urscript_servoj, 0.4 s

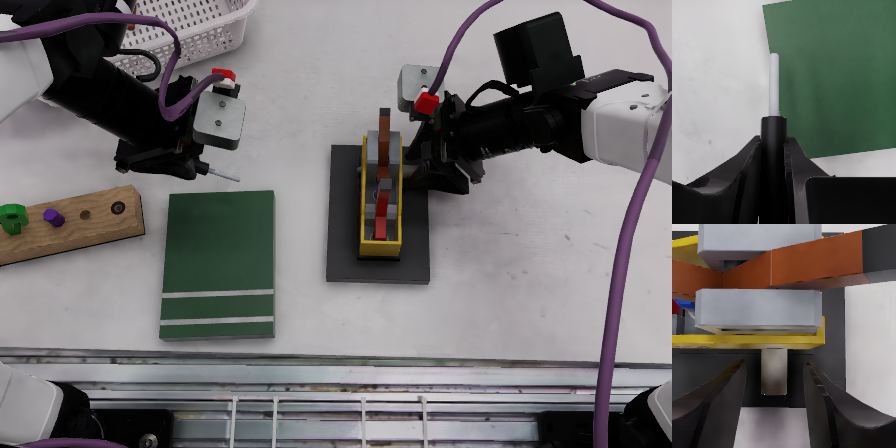R joints 20 103 58 -16 -50 -53, 314 -68 53, 2 83 -56, 100 -3 0, 36. L joints -10 96 73 -63 34 84, 294 186 100, -5 -56 -83, -99 10 -1, 14. Camera -3 17 690, 36 1 -93, 1 -100 -1
servoj([0.3539, 1.7895, 1.0091, -0.2716, -0.8813, -0.9271]) # right
rq_move(146) # right
servoj([-0.1700, 1.6802, 1.2782, -1.1081, 0.5887, 1.4746]) # left
rq_move(212) # left

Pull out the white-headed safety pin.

rq_move(145) # right
servoj([-0.1292, 1.7300, 1.1845, -0.9305, 0.9291, 1.4665]) # left
rq_move(255) # left
